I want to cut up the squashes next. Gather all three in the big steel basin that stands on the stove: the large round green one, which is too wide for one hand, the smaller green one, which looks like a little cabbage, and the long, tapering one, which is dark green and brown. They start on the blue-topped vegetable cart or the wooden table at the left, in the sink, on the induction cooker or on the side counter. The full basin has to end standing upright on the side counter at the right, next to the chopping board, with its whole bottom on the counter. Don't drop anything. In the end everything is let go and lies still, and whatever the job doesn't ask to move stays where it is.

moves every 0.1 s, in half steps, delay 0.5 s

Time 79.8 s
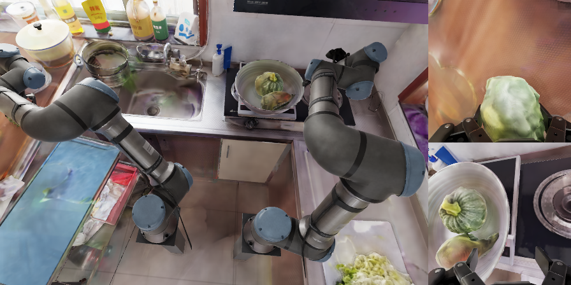C559 R615694443468588535594533504087 L278716411464589471571546553080

L551398466
L573378451
L594376437
L606374430
L584402445
L587402442
L591402441
L601392433
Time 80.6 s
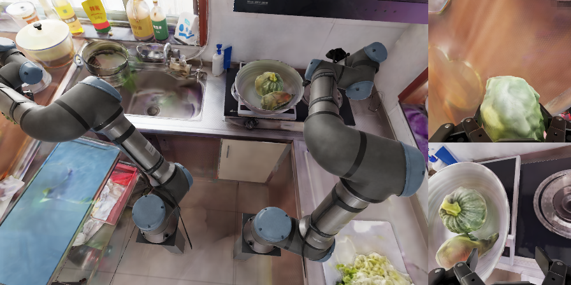C559 R615694443468588535594533504087 L283706408465589470571546553080

L609384428
L614378423
L589406442
L589404440
L592402439
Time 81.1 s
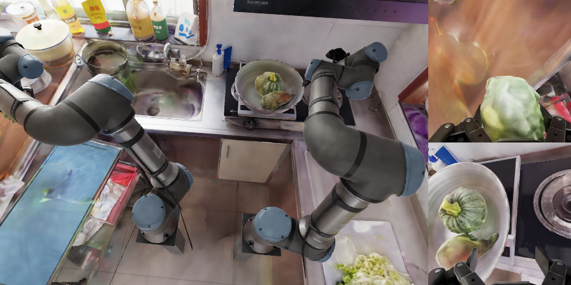C559 R615694443468588535594533504087 L297691399465589470571546553080

L591404441
L589406440
L567432456
L543454471
L526474483
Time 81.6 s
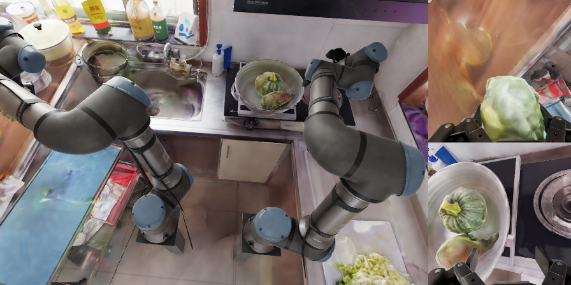C559 R615694443468588535594533504087 L311675389464589470571546553080

L514486491
L507492495
L505494497
L502496498
hold
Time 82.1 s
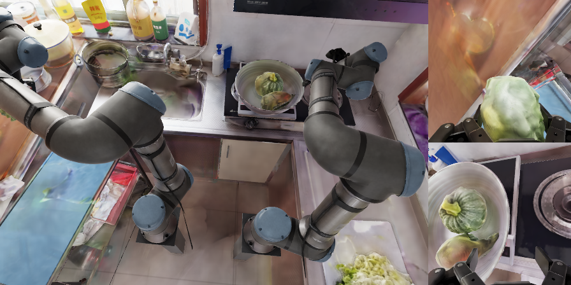C559 R615694443468588535594533504087 L322663382464589470571546553080

hold
hold
hold
hold
L501502504
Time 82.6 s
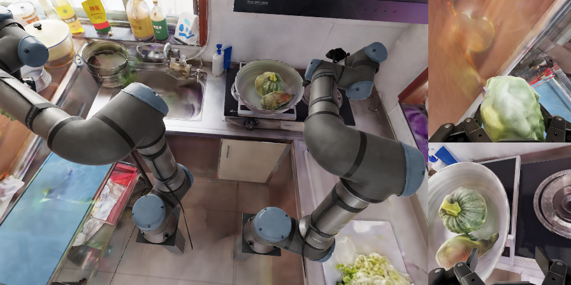C559 R615694443468588535594533504087 L324662381464589471571546553080

L505502513500506500490
L512504527498514498490
L522508546497524495490
L534510565495536495490
L547512584494546492490
L561516604492556492490
L575518622490568492490
L590520635488576491490
L606522649486586491490
L622524659483594492490
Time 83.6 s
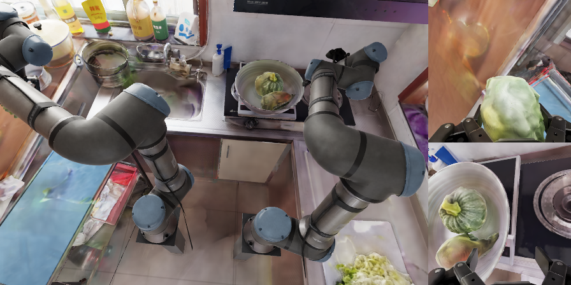C559 R615694443468588535594533504087 L326662385463589473576546546080

L641526665481602492490
L659526669479610493490
L679528672477616495490
L695528671476620497490
L655522629482594500490
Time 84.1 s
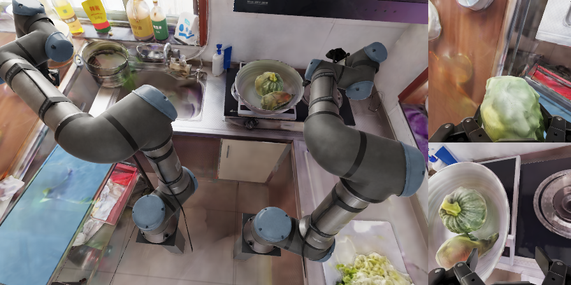C559 R615694443468588535594533504087 L338665404459589482589544514080

L669524624482596500490
L686524622481602504490
L715526627478614505490
L676522599483592504490
L695522597482600506490
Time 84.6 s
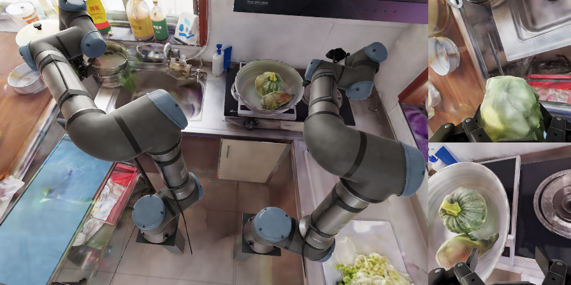C559 R615694443468588535594533504087 L362668429456590497582539459080

L715522592482606508490
L746524592479618512490
L700520570483596511490
L717520563483602513490
L732522552484606515490
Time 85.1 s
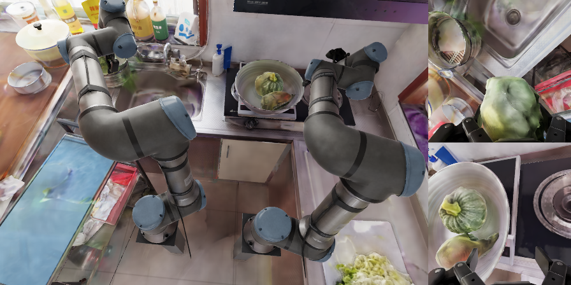C559 R615694443468588535594533504087 L389671447457590512549534420080

L760522547483618519490
L710520533488594516490
L720520523488598518490
L729520511489602520490
L752520500489610522490
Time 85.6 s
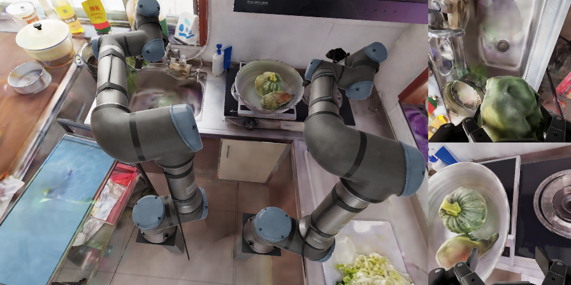C559 R615694443468588535594533504087 L421674459463589525498527404080

L702516496492588519490
L708516486493590521490
L711516476495592521490
L725518465497598524490
L734518454499602524490
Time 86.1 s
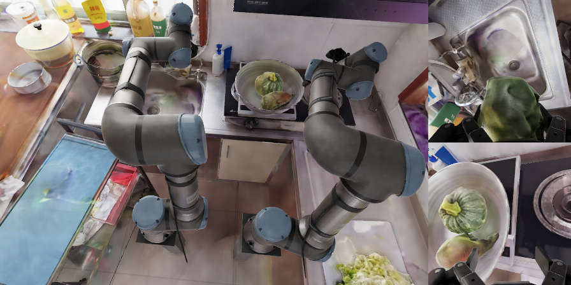C559 R615694443468588535594533504087 L455677464472588537446517418080

L730516443498602526490
L719516437501596525490
L702514433501590525490
L683514433503582521490
L660512436504574519490
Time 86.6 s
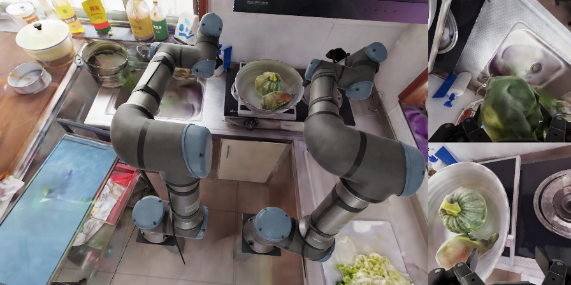C559 R615694443468588535594533504087 L488679462483587546412507454080

L638510441502564517490
L614510448503552515490
L590508457502542511490
L565506467502530509490
L542504479501518504490
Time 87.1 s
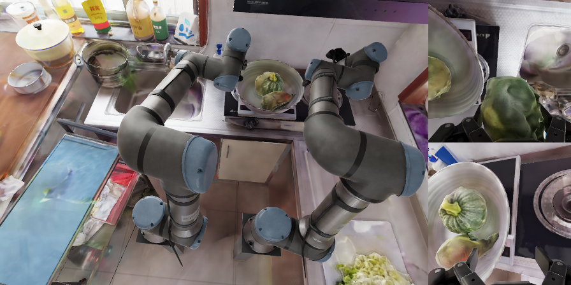C559 R615694443468588535594533504087 L520681453496586551400494501080

L525504489502510502490
L513504495
L507504497
L504504499
hold
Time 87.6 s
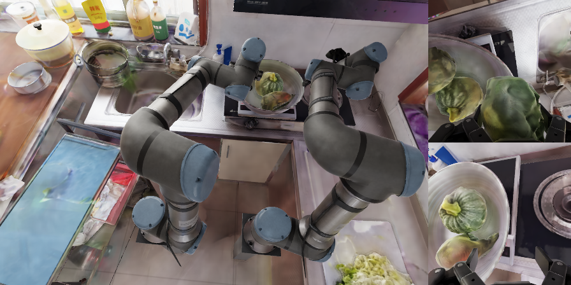C559 R615694443468588535594533504087 L536682445504585553405487527080

hold
hold
hold
hold
hold
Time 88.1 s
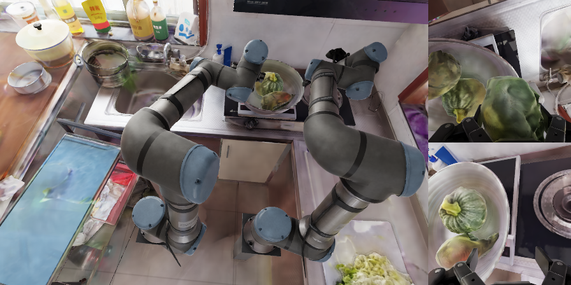C559 R615694443468588535594533504087 L538682444505585553406486530080

hold
L507506504
L515514507
L524520512
L529524517
L527522516
L527526516
L526530514
L524532514
L524534514
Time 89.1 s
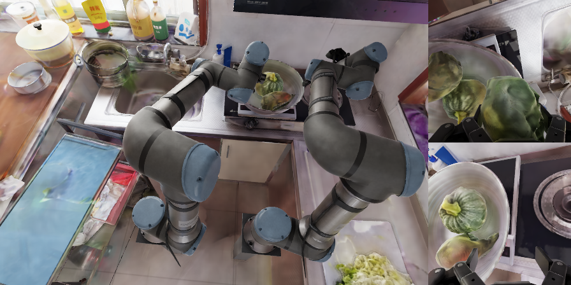C559 R615694443468588535594533504087 L540684445505585553406486530080

L524536514
L523536515
L525538516
L522534513
L516536510
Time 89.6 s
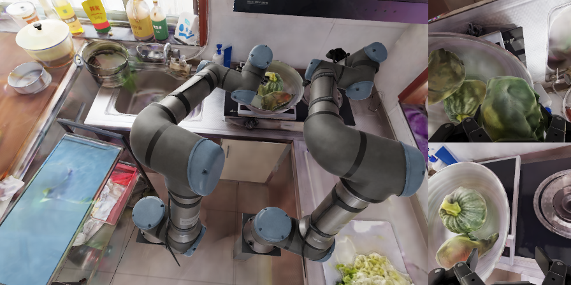C559 R615694443468588535594533504087 L544689447505585553406486530080

L511538507
L507540506
L503546503
L503548503
L502548502
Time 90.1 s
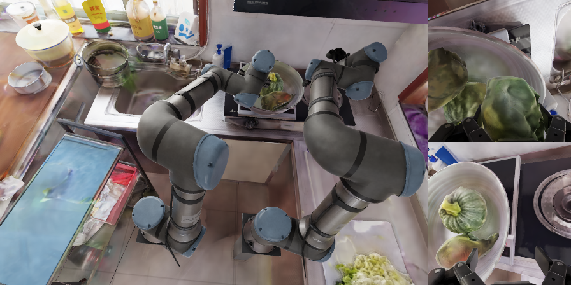C559 R615694443468588535594533504087 L548695449505585553406486530080

L502542500
L500542500
L500544500
L500534500
L500532500
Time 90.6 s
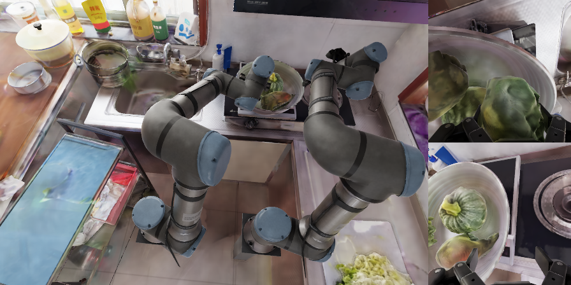C559 R615694443468588535594533504087 L549701450505585553406487530080

L500530500
L500522500500500500514
L498516500500500500508
L498510500500500500508
L498506500500500500508
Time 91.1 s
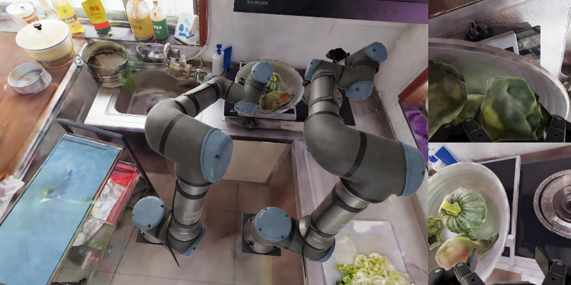C559 R615694443468588535594533504087 L549708450505585553406487530080

L500502500500500500507
hold
hold
hold
hold
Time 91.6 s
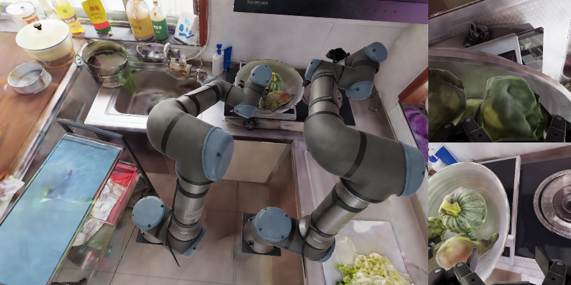C559 R615694443468588535594533504087 L549711450505585553406487530084

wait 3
L499478487
L498456473
L495428458
L492406447498500498500
L471404457491498488500
L451406471483496476500
L447428488482494471500
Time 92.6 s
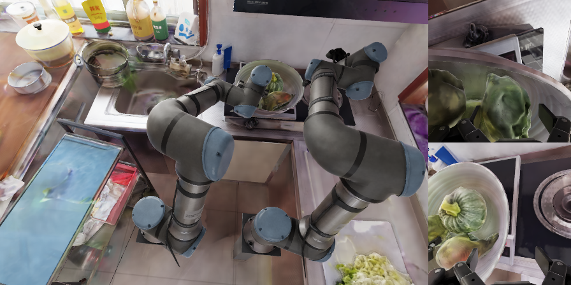C559 R615694443468588535594533504087 L549711449505585553406486530087

L446448502480494471500
L452464512481494473500
L455476517483494474500
L461480520485494476500
L463484520486496478500
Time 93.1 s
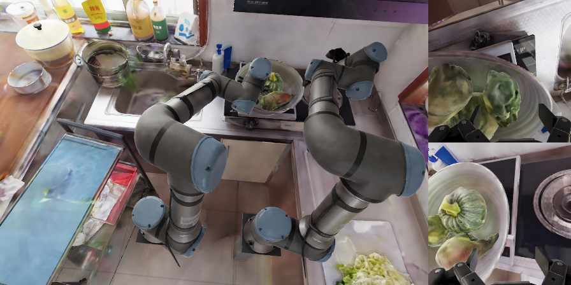C559 R615694443468588535594533504087 L546699443508586550405491530087

L467486519488496481500
L469486520490496481500
L471488518491498484500
L476488517491498484500
L478488514493498486500
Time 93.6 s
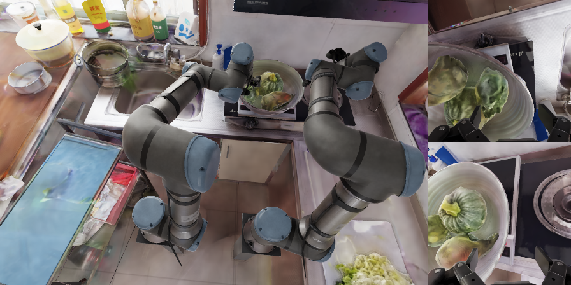C559 R615694443468588535594533504087 L539694445518589541404507527087

L481488512492498488500
L483488511494498488500
L483490511494498490500
L488490509496498491500
L488490508497498493500
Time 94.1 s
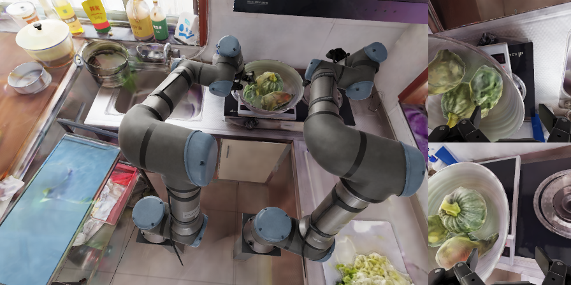C559 R615694443468588535594533504087 L534694447526590536405517524087

L490492508497498493500
L490492508497500493500
L492492506497500493500
L492492506497500493500
L492492506
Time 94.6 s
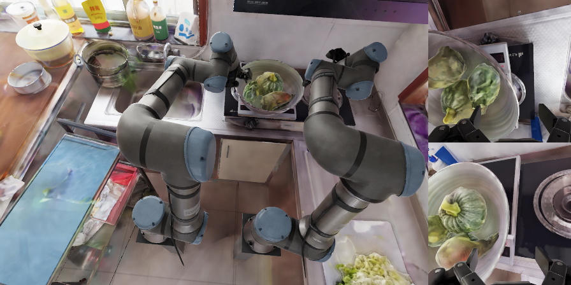C559 R615694443468588535594533504087 L531693449530590533405523522087

L492492506
L492494506499500496500
L495494505
L495494505497498495500
L495494505
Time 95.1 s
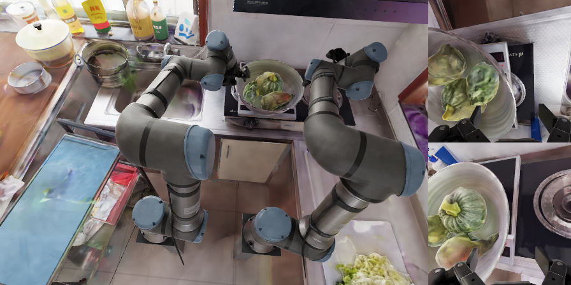C559 R615694443468588535594533504087 L530693450533589531406527522087

L495494505
L494494507497498495500
L494496507
L492496506
L495496505499500496500
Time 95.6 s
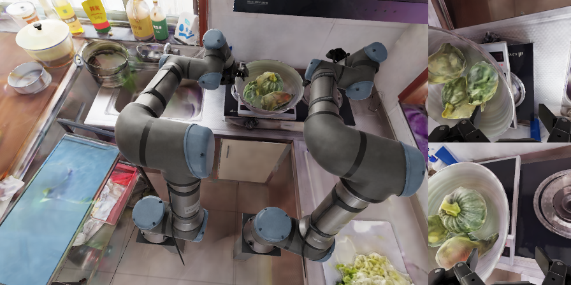C559 R615694443468588535594533504087 L529692450534589530407529521087

L497496503
L497496503
L500496502
L500496502
hold
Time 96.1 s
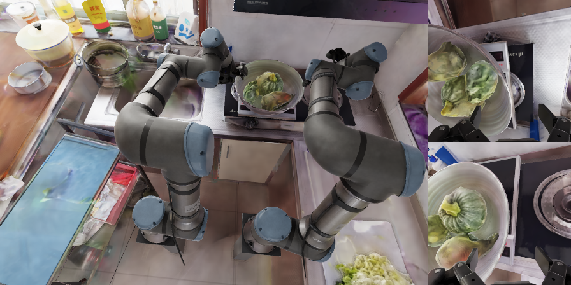C559 R615694443468588535594533504087 L527692451535589529407531520087

hold
hold
hold
hold
hold
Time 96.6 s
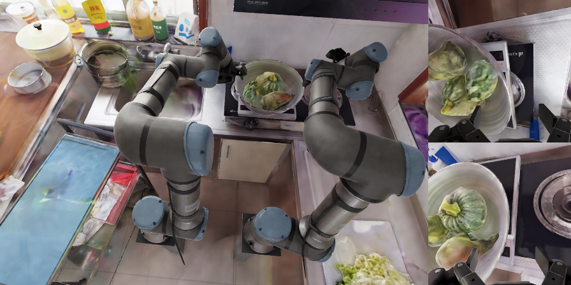C559 R615694443468588535594533504087 L527692451537588529407532520087

hold
R498506510490500500460 L505508507490500500460
R496512520479500501460 L507516516481500502460
R496512520479500501460 L507516516481500502460
R496516526475500503490 L508522520475500503490
R495518530471500502460 L509526523470500504463
R495520532469500503474 L511528525467500503479
R495518530469500501488 L511528523469500503489
R494520527473500502489 L512528521471500502489
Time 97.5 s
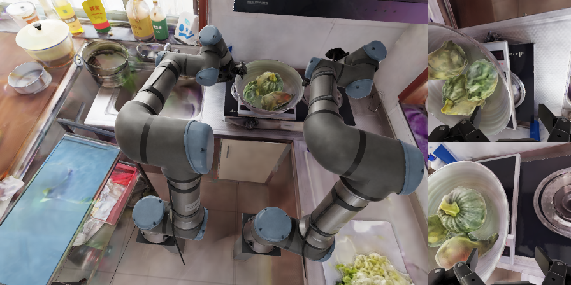C559 R615694444468589532594533503083 L527692452537589526407532519080

R492520525475500501494 L512528519473500502500
R493522523477500501500 L511528517477500501500
R493520521479500501500 L511528515479500501500
R494520519481500502500 L509526514481500502500
R494518517483500502500 L509524512483500502500
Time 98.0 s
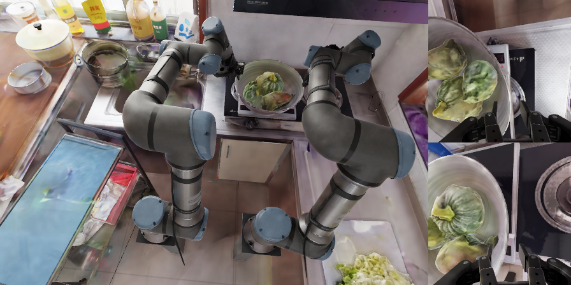C559 R615697448467593518594534498040 L529695456535593513407533514037

R495516513485500501500 L508522510485500501500
R494516509490500500500 L509520506490500500500
R494516507 L507520504494500501500
R495516505 L508518502
R495516503 L506518501
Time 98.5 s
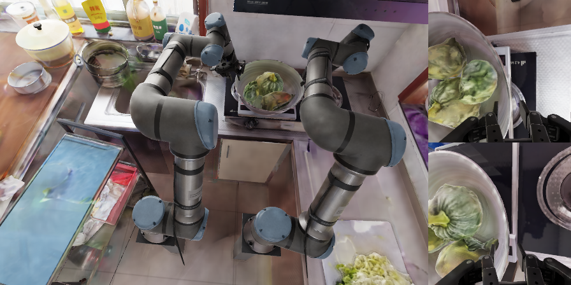C559 R614700451466594507594534494037 L530699458534594502407534510036

R495514503 L506518499
R496514501 L504516501
R496514501 L504516499
R496514501 L504518499
R496512501 L502516498
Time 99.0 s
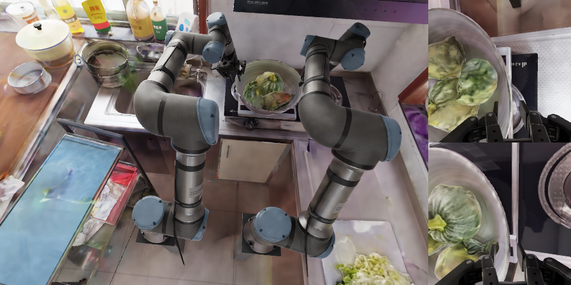C559 R613702452466594503594534492037 L531701459534594498406534509036

R496512501 L502516498
R496510501 L502514498
R496510501 L502514498
R496510501 L502514498
R498510500 L502514498
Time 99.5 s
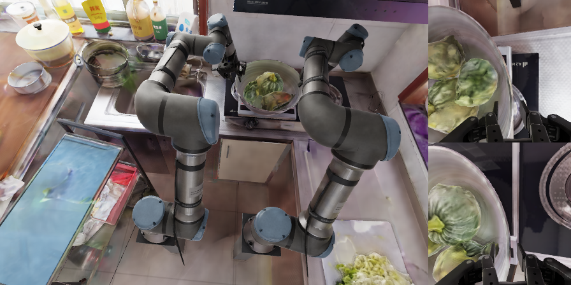C559 R612704452466594503594534492037 L532703459534594498406534509036

R498510500 L502514498
R498510500 L502514498
R496510501 L502514498
R496510501 L502514498
R498508502500500500463 L502512498498498500463
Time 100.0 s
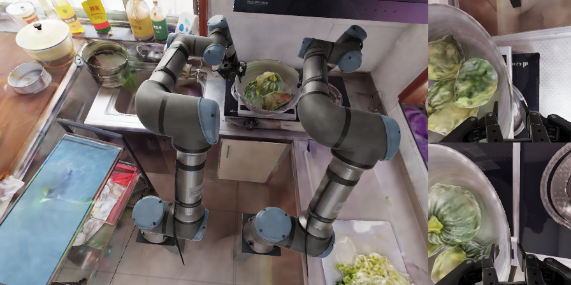C559 R612705452466594503594534492037 L532704459534594498406534509036

R498506502500500500463 L502512498498498500463
R498506500500502500463 L502510498498500500463
R498504500 L502508498
R500504500500500500472 L500508498498500500477
R500502500500500500487 L500506498500500500492
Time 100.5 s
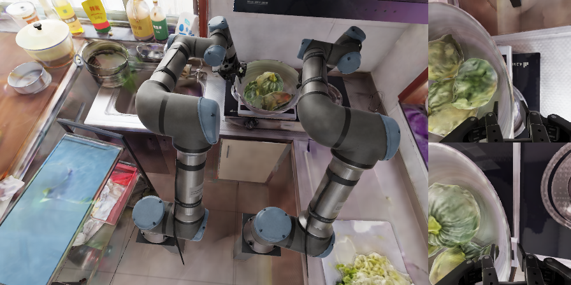C559 R611706452466594502594534492037 L533705459534594498406534509036

R502500500500500500493 L498506498498500500493
R502500500500500500493 L498506498500500500493
R502500500500500500493 L498506498500500500493
L498506498
L498506498
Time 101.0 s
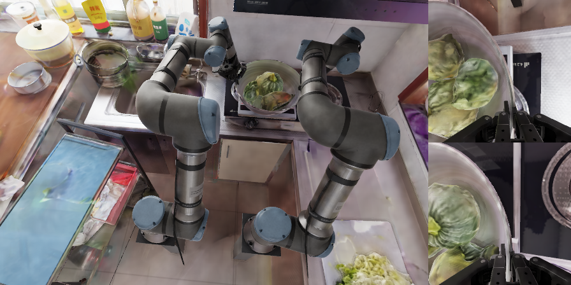C559 R611707453466594503594534492007 L533706459534594497406534508007

L498506498
L498506498
L498506498
L498506498
L498506498
L498506498
L498506498
L498506498
L498506498
L498506498
R502486498 L501492496
R505470497 L503476495
R516452483 L513458480
R527436471 L525442469
R536432459 L534434458
R544430450 L542434450
R536446461 L534450460
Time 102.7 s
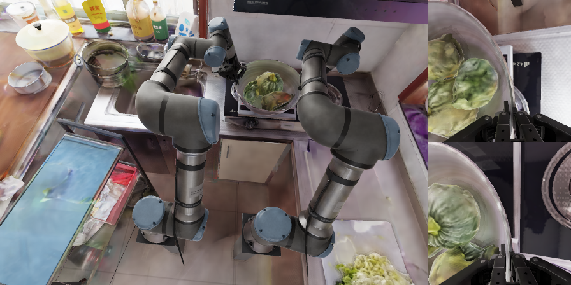C559 R611707452466594502594534492007 L533706459535594498407535508007

R525462473 L523464472
R516474485 L512478482
R508482494 L506486491
R505486497 L503490495
R504488499 L502494498
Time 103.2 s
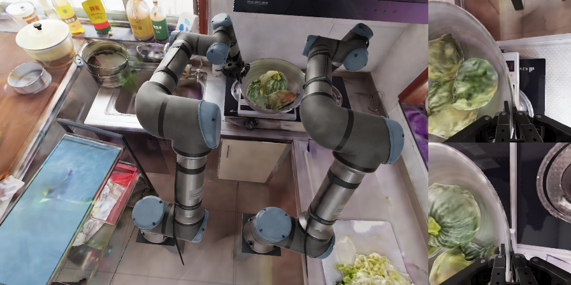C559 R614700448466594502594534492007 L537699455534594497406534508007

R502490500 L500496498
R502492500
R502494502
R500496502
R500498502 L500504502
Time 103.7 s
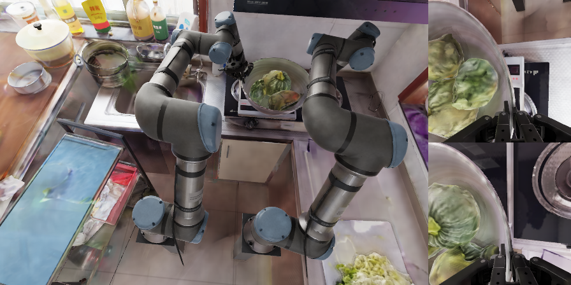C559 R617697445466594502594534492007 L539696452534594497406534508007

L499504504
L499504504
R508502492 L506504493
R514502483 L514504485
R520502474 L522506476
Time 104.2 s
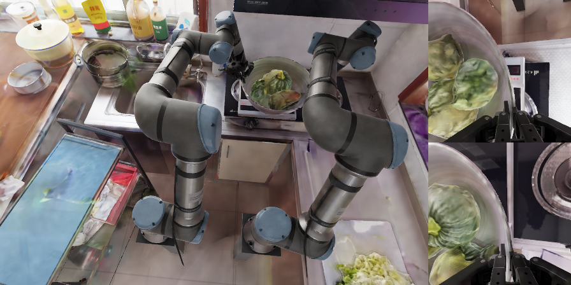C559 R617696445466594502594534492007 L539695451534594498406534508007

R526506467 L525506469
R524506466 L525504469
R526506465 L526504467
R526506465 L526504467
R529506463 L528504465
R529506463 L528504465
R529506461 L531506464
R529506461 L531506464
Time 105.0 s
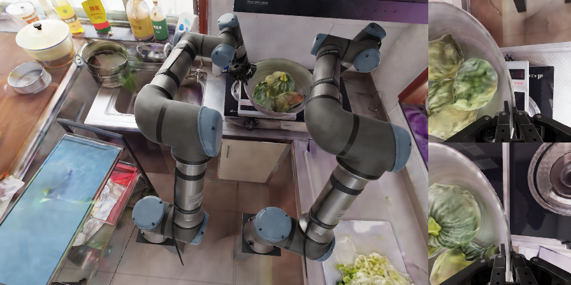C559 R620696441466594503594534492008 L542696448534594497407535508006

R529506461 L531506464
R526506465 L528504467
R526504465 L528504465
R527506463 L528504465
R529506461 L529504463
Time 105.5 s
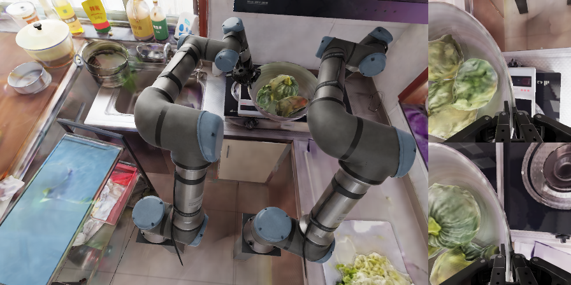C559 R624696436466594503594534492008 L547696442534594497407535508006

R529506461 L529506463
R529506461 L529506463
R530506460 L529506463
R530506460 L529506463
R527506463 L528504465
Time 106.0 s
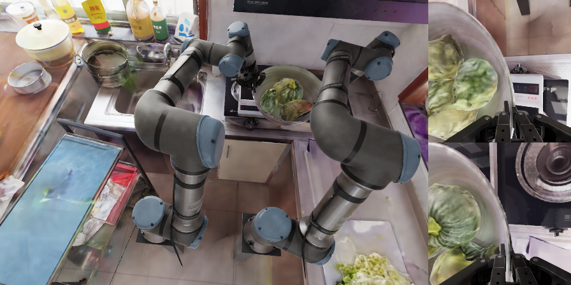C559 R629696431466594503594534492008 L551696437534594497406534508006

R527506463 L528506465
R527508463 L528506465
R529508461 L528506465
R529508461 L528506465
R529508461 L529506463
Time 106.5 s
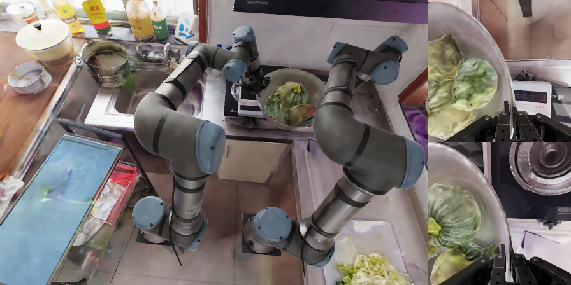C559 R633697425466594503594534492008 L556697431534594497407535508006

R529508461 L529508463
R530510460 L529508463
R527508463 L528508467
R527510463 L528508467
R527510463 L528508467
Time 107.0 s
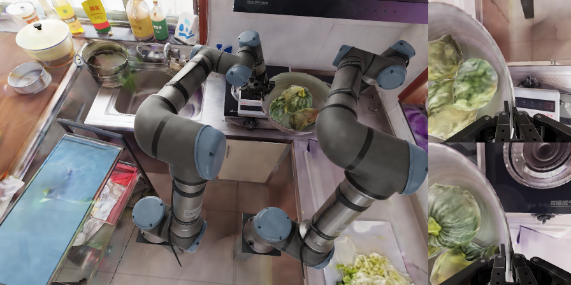C559 R638697419466594503594534492008 L560697426534594497407535508006

R529510461 L528508465
R529512461 L529510463
R529512461 L529510463
R529512461 L529510463
R529512461 L529510463
